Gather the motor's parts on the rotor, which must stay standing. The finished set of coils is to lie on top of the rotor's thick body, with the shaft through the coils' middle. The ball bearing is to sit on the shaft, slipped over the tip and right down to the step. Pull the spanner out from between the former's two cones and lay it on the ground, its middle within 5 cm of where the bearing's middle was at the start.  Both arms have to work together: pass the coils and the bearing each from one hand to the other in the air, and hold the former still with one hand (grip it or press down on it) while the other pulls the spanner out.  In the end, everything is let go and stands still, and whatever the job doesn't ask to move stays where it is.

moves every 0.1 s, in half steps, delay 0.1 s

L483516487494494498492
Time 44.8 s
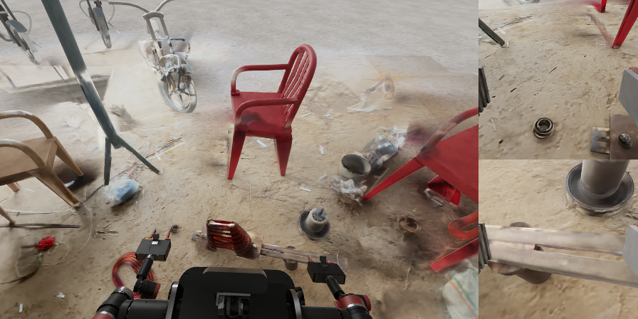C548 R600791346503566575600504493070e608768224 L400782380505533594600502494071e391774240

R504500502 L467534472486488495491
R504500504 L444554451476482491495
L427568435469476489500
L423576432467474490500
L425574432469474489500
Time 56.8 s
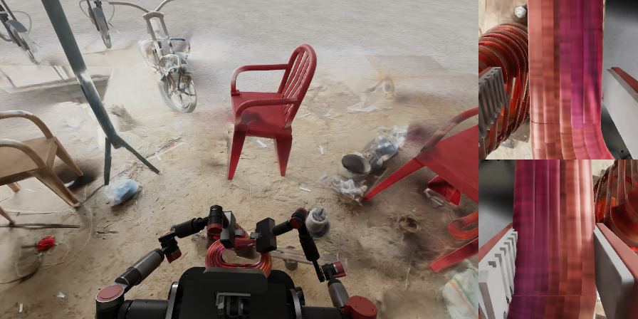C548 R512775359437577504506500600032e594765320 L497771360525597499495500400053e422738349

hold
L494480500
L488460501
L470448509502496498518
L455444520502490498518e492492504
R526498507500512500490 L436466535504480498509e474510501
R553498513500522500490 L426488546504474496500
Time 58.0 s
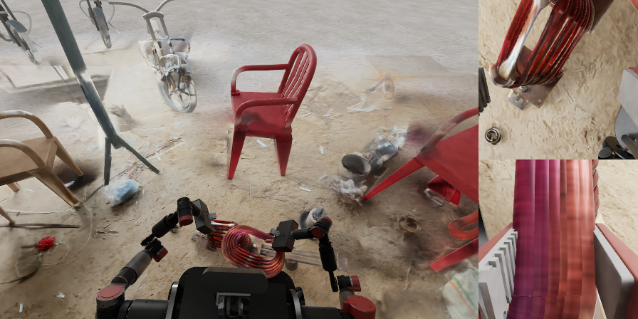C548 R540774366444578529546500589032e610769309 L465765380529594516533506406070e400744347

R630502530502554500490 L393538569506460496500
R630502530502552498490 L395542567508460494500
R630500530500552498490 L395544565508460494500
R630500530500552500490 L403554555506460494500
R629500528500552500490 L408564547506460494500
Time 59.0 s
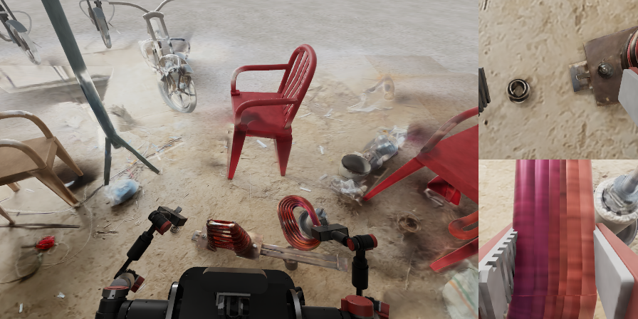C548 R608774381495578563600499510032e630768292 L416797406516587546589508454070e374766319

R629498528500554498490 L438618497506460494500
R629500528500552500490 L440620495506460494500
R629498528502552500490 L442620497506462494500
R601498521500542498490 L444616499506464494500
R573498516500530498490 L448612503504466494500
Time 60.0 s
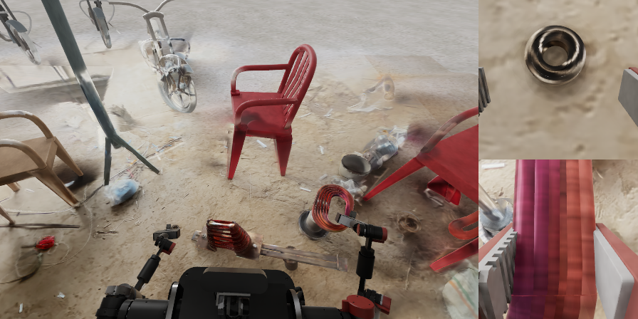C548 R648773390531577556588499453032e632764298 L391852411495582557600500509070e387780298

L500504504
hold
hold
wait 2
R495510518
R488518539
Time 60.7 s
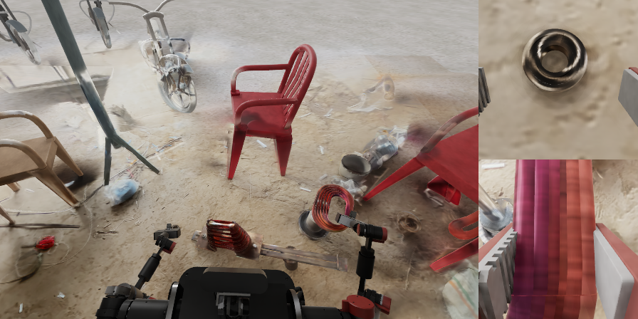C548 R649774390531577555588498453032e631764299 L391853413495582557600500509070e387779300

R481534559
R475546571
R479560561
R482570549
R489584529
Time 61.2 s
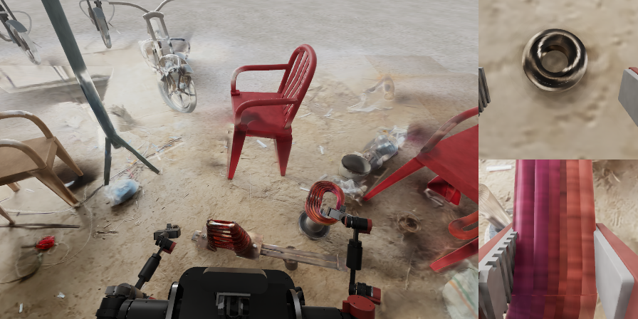C548 R644786405531577556588499453032e625766303 L391853413495582557600500509070e387779300

R495594512
R498598502
R498600500
R498588498
R498574498
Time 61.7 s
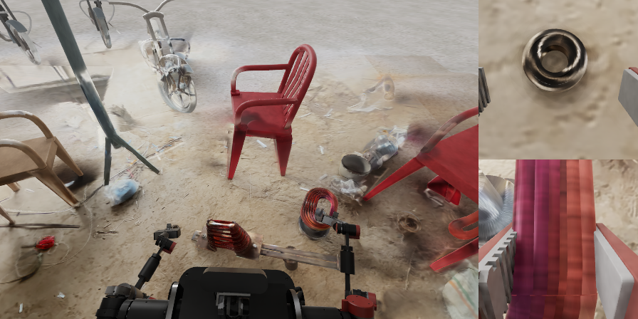C548 R644810408531577556588498453032e621771298 L391853413495582557600500509070e387779300

R498558500
R500550500
R500538500
R500528498
R498518500
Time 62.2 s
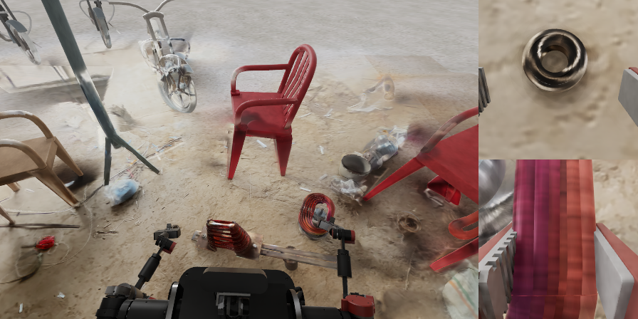C548 R644823408531577556588498453032e619773295 L391853413495582557600500509070e387779300

R498514500
R500506500
hold
hold
hold
R500500500500500500514 L500512508
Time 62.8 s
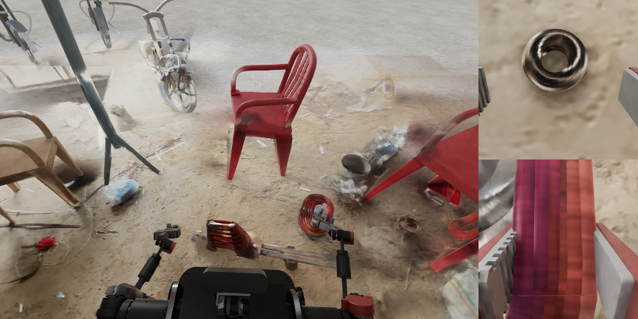C548 R643825408531577556588498453032e618773295 L391853413495582557600500509070e387779301

R500500500500500500513 L501524514
R500500500500500500509 L499534522
L499544528
R493488488 L500542532
R489474479 L500536532
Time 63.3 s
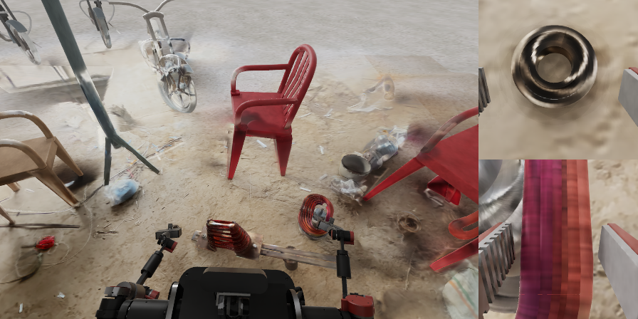C548 R643824408531577556588499453044e618774294 L391862417495582557600500509070e390777307

R482458469502494500500 L499526526
R476448461502488500500 L501520520
R472448463506476500526 L501514514
R472452465508466500526 L500508510
R472456469512454499517 L500504504500500500460
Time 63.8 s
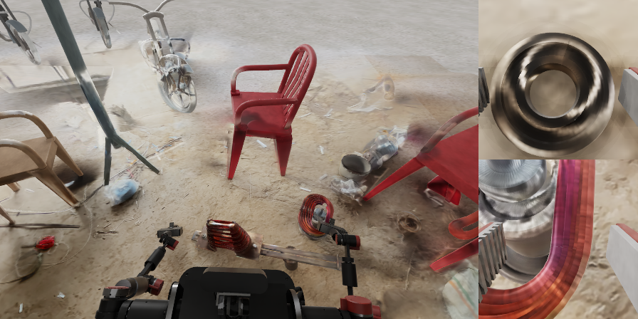C548 R636811401522574563594501466059e624774285 L391868422495582557600500509070e393773316

R469458473514444499505 L500500502500500500460
R469462473514442501500 L500498502500500500460
R469460475516442501500 L500498502500500500460
R471460475516442501500 L500500500500500500460
R471460475514442501500
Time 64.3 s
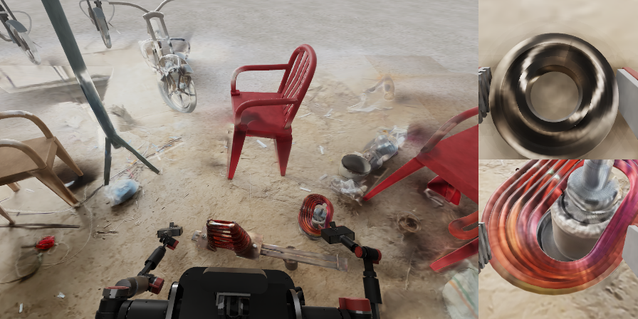C548 R626800394484565575598501520070e639766269 L390869423495582557600500509064e393773317

R477468479510454502500
R483474485508468502500
R490486494504484502500
R496496500
hold
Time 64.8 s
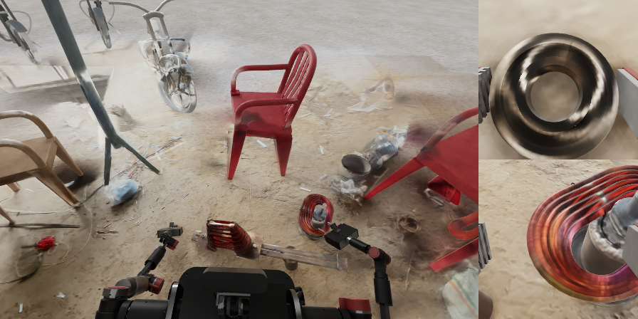C548 R622794389461560570587500549070e644762268 L390869423495582557600500509064e393773317

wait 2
L502480498
L504458498
L508432492
L512410489500502500490
L517402489500506500490
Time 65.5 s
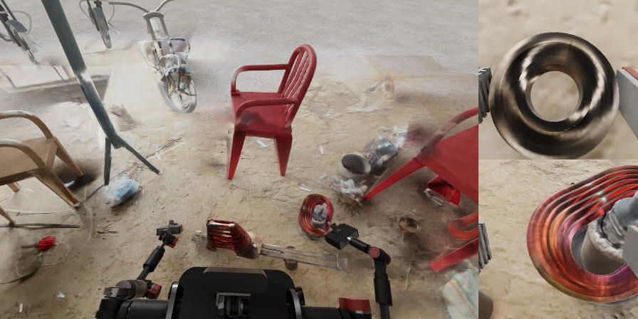C548 R622794389461560570587500549070e644762268 L392857422495582557600500509064e391775311

L519402487500508500490
L525398489500508500490
L529394489500510500490
L535390488500512500490
L538388490500514500490
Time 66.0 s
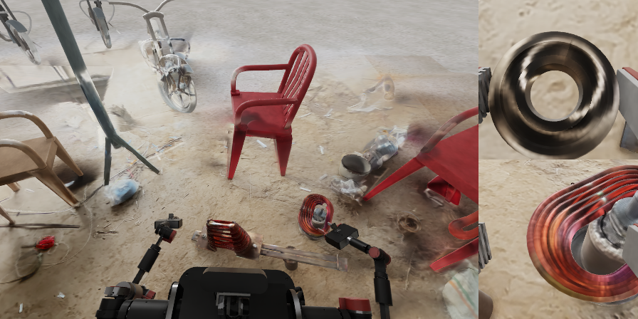C548 R622794389461560570587500549070e644762268 L399829419500582557600500501064e386776307

L542386492500516500490
L542384490500516500490
R476492495502496502500 L548390490502516500490
R451482490506494504500 L553396487502516500490
R419470482508490508500 L565408483500516500490
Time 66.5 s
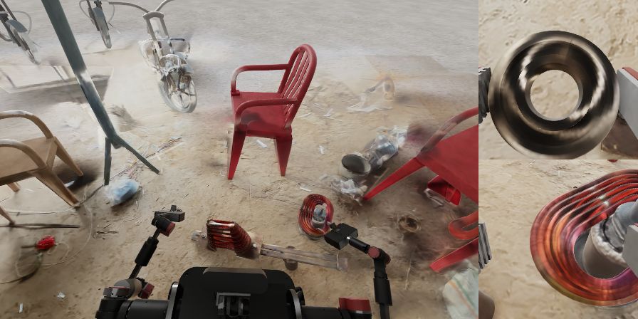C548 R619792389460558571587499550070e643763267 L411800415508582557599500487064e384773315

R397464475508486510500 L573414478500516500490
R389460475510486510500 L585428472500516500490
R387460475510486510500 L595436469502516500490e556488533
R387460475510486508500 L603446467502516500490e565490529
R389460475510486508500 L609454467500516500490
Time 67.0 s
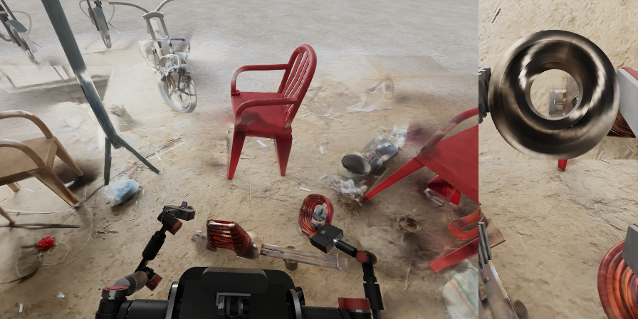C548 R591782383447548570580501560070e638767264 L432781408516582555596500472064e394768325

R389460475510486510500 L611462467500516500490
R387460475510486510500 L613464469502516500490
R387458475510486510500 L617472470500514500490
R389458475510486510500 L619478472500516500490
R389460475510486510500 L619482472500516498490
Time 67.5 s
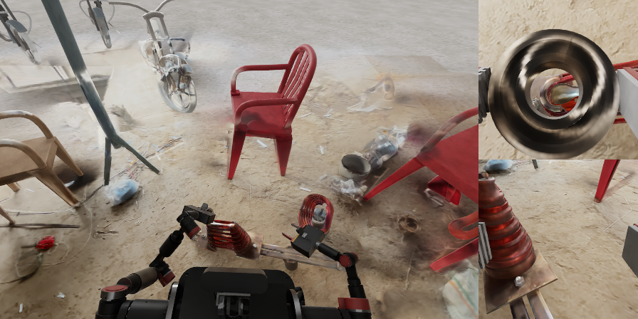C548 R561772376434537566571501570070e629773265 L462772399523582552591501458064e411764330

R389460477510486510500 L619486474500516498490
R397468487508488508500 L621486474500516500490
R406474497508490506500 L621486474502516500490
R416486510506492506500 L621486476502516500490
R423496522504496504500 L621488474500516500490e578470488
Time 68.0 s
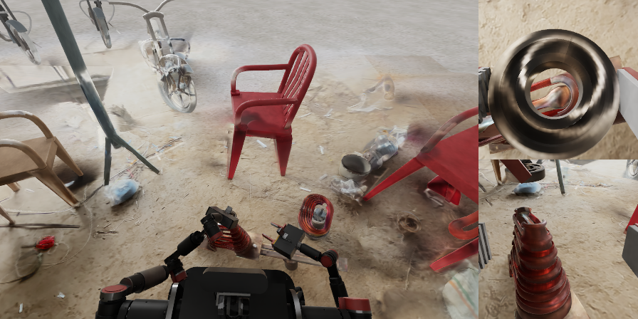C548 R534764373425526560563500578070e616779271 L494769392531582548584501445064e428758332

R445502525 L597488479500512498490e563474487
R463504522 L571490485500508498490
R485504513 L536494492
R496500502 L510496498
hold
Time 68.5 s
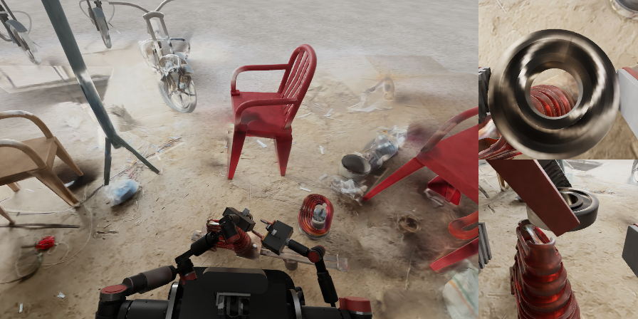C548 R523764377424525560562500579070e607781278 L513767388535582545579500439064e440753330

hold
R490502508
R481502519
R467504530
R458506538
R458506534
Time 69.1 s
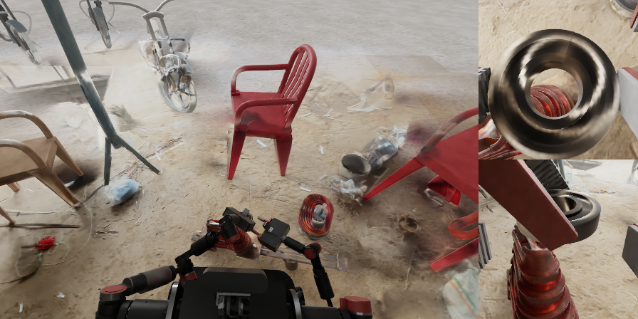C548 R519765382424525560562500578070e604781282 L513767388535582545579500439064e440753330

R461508530
R469510526
R473506519
R483504513
R488502509
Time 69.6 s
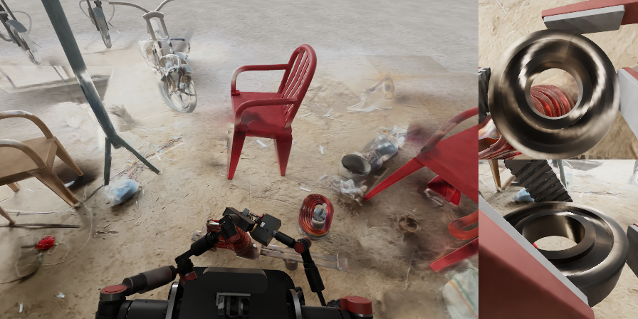C548 R510768389424525560562500579070e597781288 L513767388535582545579500439064e440753330

R494500504500500500460
R498500500500498500460
R502500500500500500460
R500500500500500500460
R500500500500500500460
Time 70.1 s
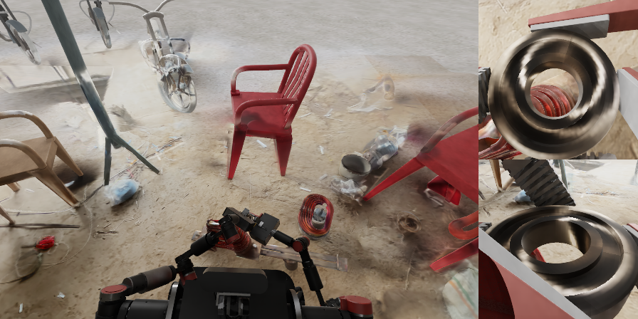C548 R509768390424525560561500579063e596781289 L512767388535582545579500439064e440753330

hold
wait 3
L500500500500500500514
L500500500500500500508
L500500500500500500506
hold
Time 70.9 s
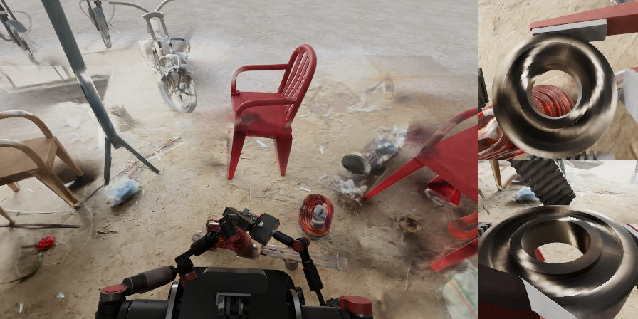C548 R509769390424525560562500579063e596781289 L513767388535582545579500439072e440753330

hold
hold
L494486492
L487472485500502500500
R526502505500506500490 L473466483500510500500
R553502509498512500490 L463464484500516498500
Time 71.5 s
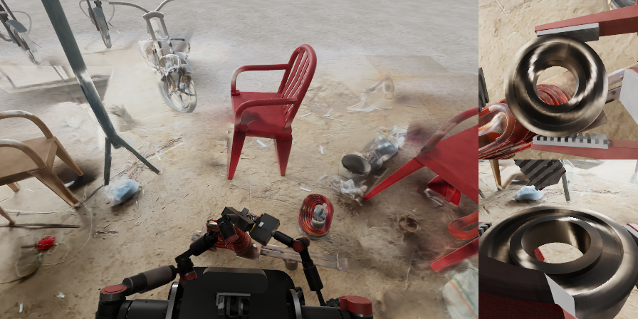C548 R510768390424525560562500578063e597781288 L511763386536581545578500437072e439752331

R591504514498520500490 L452480494502526496460
R617506516498526498490 L448494505502536496460
R627508518498528498490 L441514517500546496462
R627508518498528498490 L435526525502554494475
R627506518498528498490 L431530529502556494487
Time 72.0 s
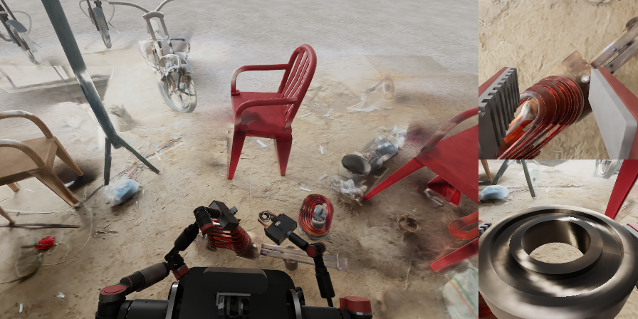C548 R537769394438526574577500564063e605781280 L497761387552580531552499414033e426755335

R625506518498526498490 L431530529500556494495
R625508516498526500490 L431530529500556494500
R625506516498528500490 L431530529502556494500
R625506518498528498490 L431530531500554494500
R627506518498528498490 L431528531500554494500
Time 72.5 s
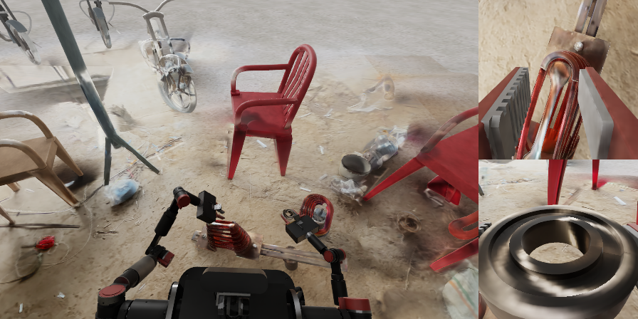C548 R570771399459529587591501542063e613780271 L479770394564577499499500400026e405751343

R627506516498528498490 L447520525500544494500
R625506516498528498490 L461512518500530496500
R625506518498528500490 L480504509500514498500
R627506518498528500490 L496498502
R621508518498526498490
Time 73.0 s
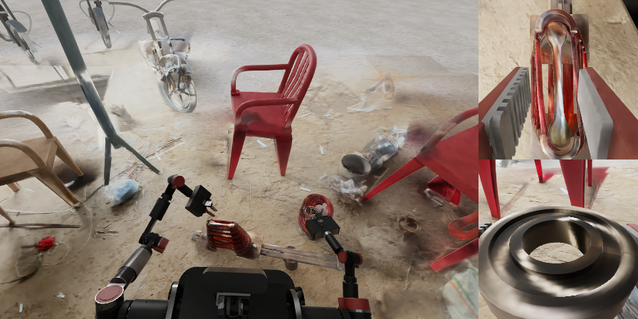C548 R604772403483531594598501517063e617778268 L469775399564575481470501405026e400738350

R615508518500524498490
R597512521500520498490
R581518524498518500490
R557524529498514500490
R542528534500508500490
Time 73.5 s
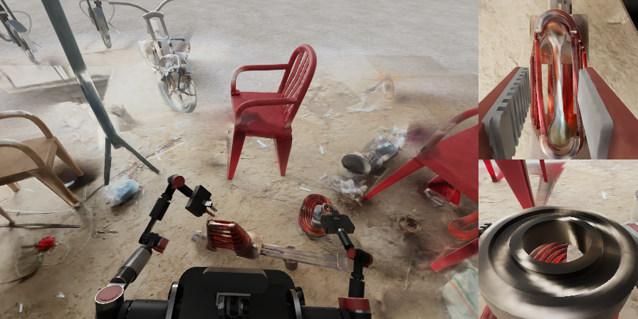C548 R630776409502532595600499498063e620777272 L469775399564575481470501405026e400738350

R521524529
R509520524
R503510512
Re490504504
Re490504502
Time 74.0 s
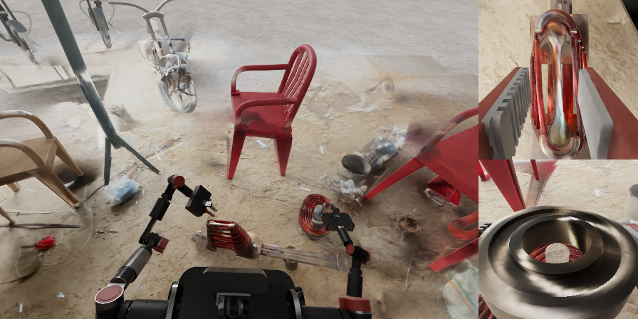C548 R634781415504532595600499496063e620777276 L469775399564575481470501405026e400738350

hold
hold
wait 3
R501506512502502500490
R501510522
R500516536506500500490
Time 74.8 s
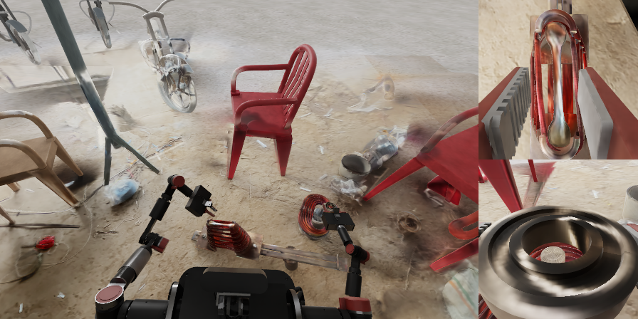C548 R635782416505531595600499495063e618777278 L469775399564575481470501405026e400738350

R502520546508500500490
R502522542508500502490
R500522538506500500490
R503522524
R501522514
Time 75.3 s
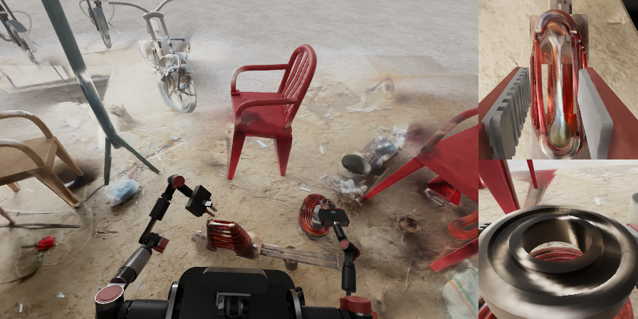C548 R634788426505526596600499495063e618776284 L469775399564575481470501405026e400738350

R500522506
R500518502
R500516500
R500514500
R500512500
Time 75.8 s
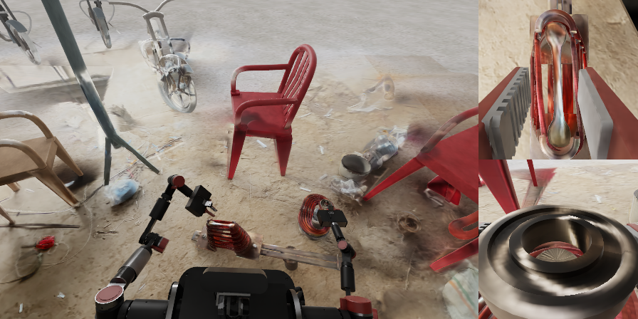C548 R634793427505526596600499495063e619776285 L469775399564575481470501405026e400738350

R500508500
hold
hold
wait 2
R500508500
R500518500
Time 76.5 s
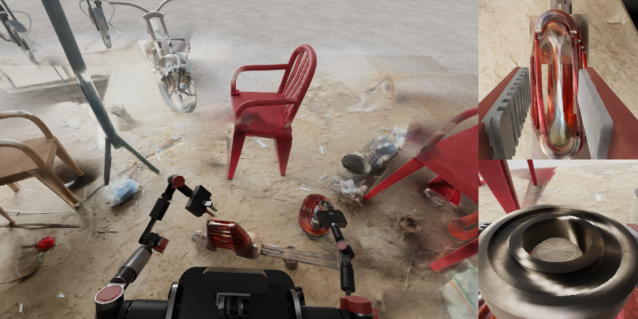C548 R634795427505526597600499495063e619776285 L469775399564575481470501405026e400738350

R500528500
R500536502
R498538500
R498538500
R498534500
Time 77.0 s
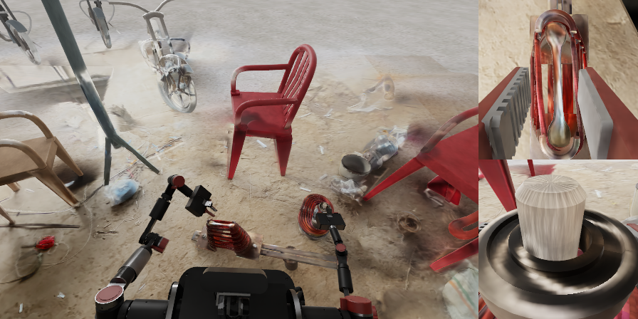C548 R635803427505526596600497495063e618776285 L469775399564575481470501405026e400738350

R498528500
R496522500
R496518500
R498514500
R498510500
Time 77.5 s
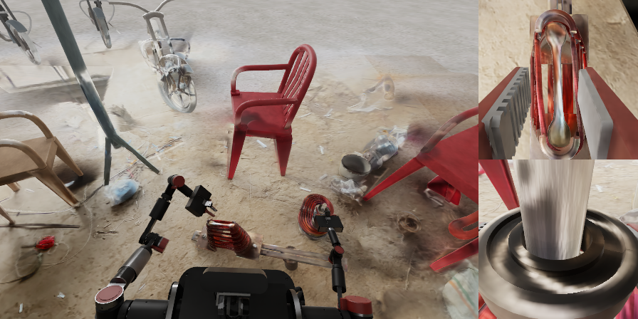C548 R635809427506526596600498495063e612778287 L469775399564575481470501405026e400738350

R498504500
hold
hold
hold
R500500500502500502514
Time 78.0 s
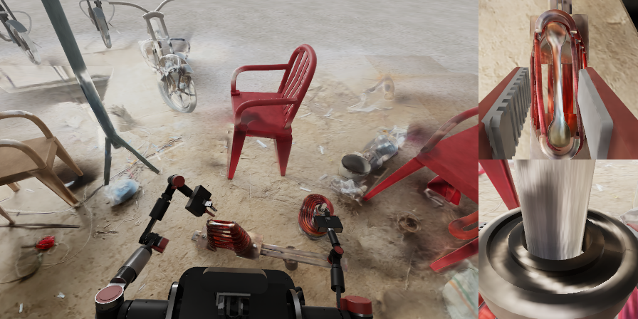C548 R634810427506526597600498495063e611778288 L469775399564575481470501405026e400738350

R500500502502500500508
R500500500500500500506
hold
hold
hold
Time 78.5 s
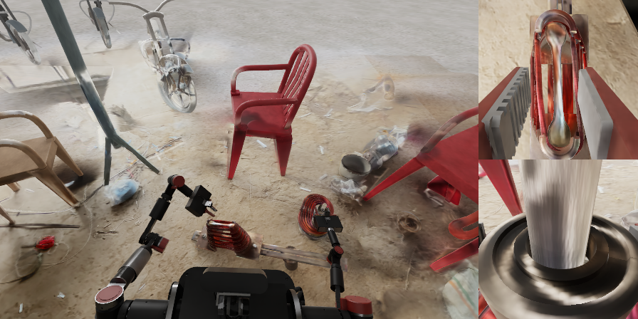C548 R634809428505525597600499495071e610778287 L469775399564575481470501405026e400738350

R499496482
R498490464
R483488443498494498500
R470482427496490496500
R446482427492480492489
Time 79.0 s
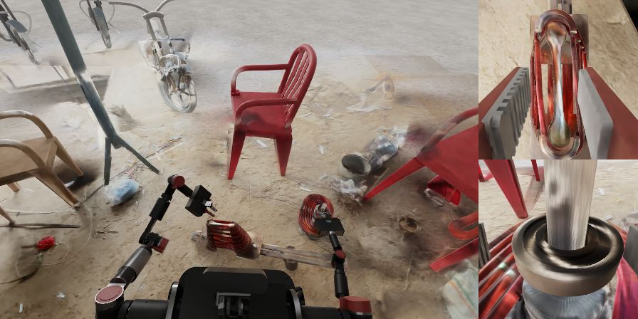C548 R631805419503524597600500497071e615778279 L469775399564575481470501405026e400738350

R427480433490472490489
R405480443487464489494
R391480447487460489500
R385486449487458489500
R384494452485456489500
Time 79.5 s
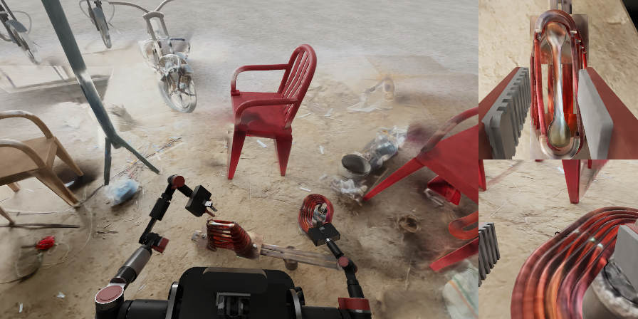C548 R607800403476535591596494527061e630773265 L469775399564575481470501405026e400738350

R384506456485456489500
R386512457485456489500
R386528457485456489500
R386536459485458489500
R384546462486458491500
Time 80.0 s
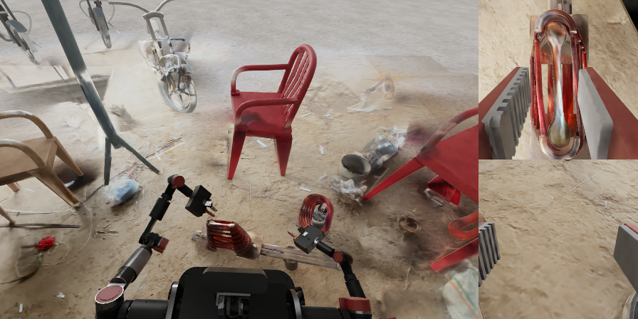C548 R576805390448551568576491564061e633771271 L469775399564575481470501405026e400738350

R386552463486456491500
R386552463486456491500
R388552463488458491500
R398552471488464493500
R409552476490468492500
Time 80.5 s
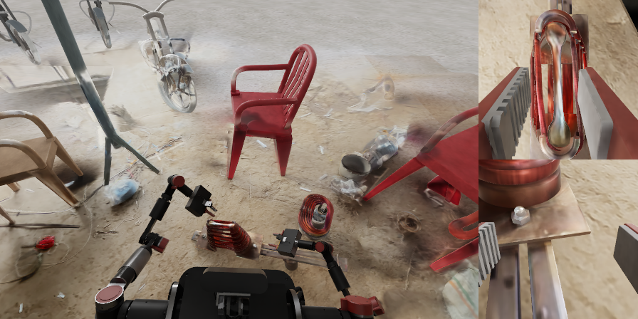C548 R547819380432563537545496589061e624774287 L469775399564575481470501405026e400738350

R427550488494478494500
R440550495494486498500
R454550500496492500500
R464550506
R476540507
